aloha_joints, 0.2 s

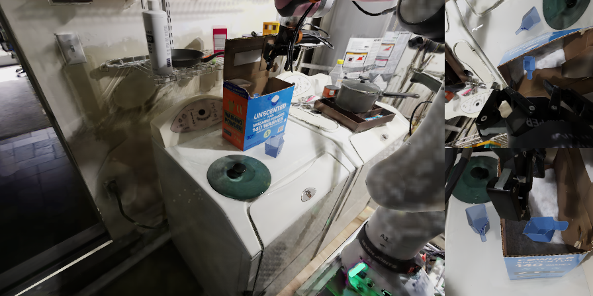R joints -31 6 13 -96 1 114 3, 617 -208 313, 20 -3 -98, 37 93 5, 80. Camera 1 537 564, 65 -49 -58, -59 -80 2
[-0.549, 0.113, 0.222, -1.673, 0.013, 1.990, 0.055, 0.90]

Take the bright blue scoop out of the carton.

[-0.540, 0.116, 0.232, -1.642, 0.035, 1.946, 0.071, 0.90]
